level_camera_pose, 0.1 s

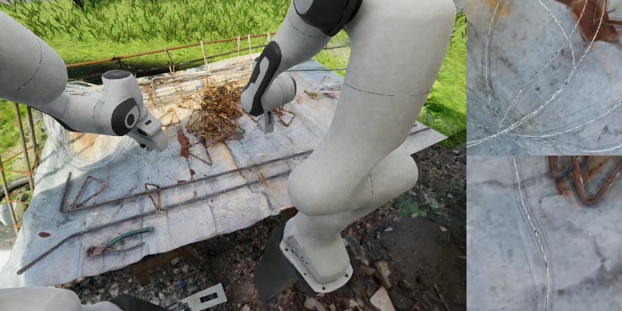R 136 621 681, 11 99 -1, -10 2 99, 15. L -312 591 523, -2 100 -1, 88 2 -48, 18. Camera 708, 1 77 63, 100 -1 0
R534655420511599499490502599015 L422648381498600499588502452018

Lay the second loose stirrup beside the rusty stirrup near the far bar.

R534655420511599498490503599018 L439648394491600496582505443022
